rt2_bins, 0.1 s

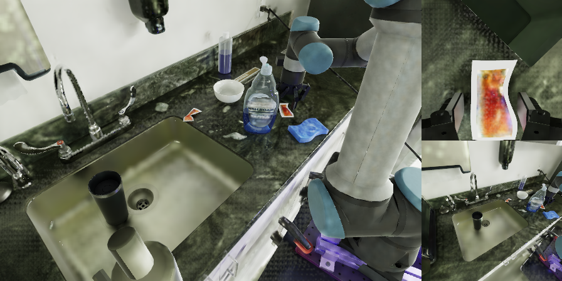R 430 -258 22, 0 0 -100, -73 -68 -1, 49. Camera 116 489 576, 49 -53 -69, -74 -67 -1

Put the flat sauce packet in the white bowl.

0 128 128 128 128 128 128 231
